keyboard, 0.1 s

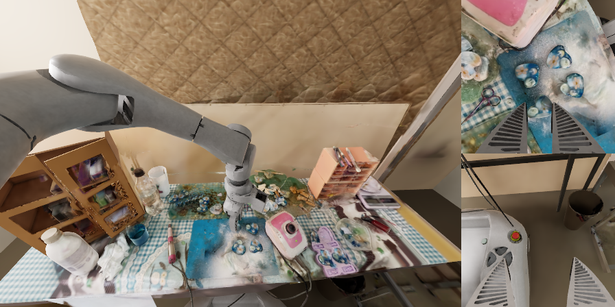R 367 816 -28, -2 87 49, 100 3 -2, 119. L 25 582 343, 0 100 0, -39 0 -92, 44. Base. Camera 618, 0 58 81, 100 0 0

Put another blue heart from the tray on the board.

L> f5 s1 x4
